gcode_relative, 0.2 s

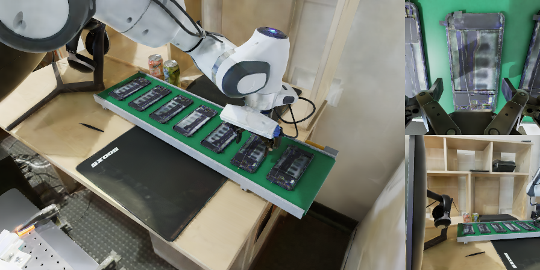R 653 -238 68, -2 1 -100, 2 -100 -1, 88. Camera 102 -468 646, 60 44 -67, 59 -81 -1

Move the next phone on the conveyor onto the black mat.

G91 G1 X0.0 Y0.0 Z-2.3 A0.0 B0.0 C0.0 S88.4
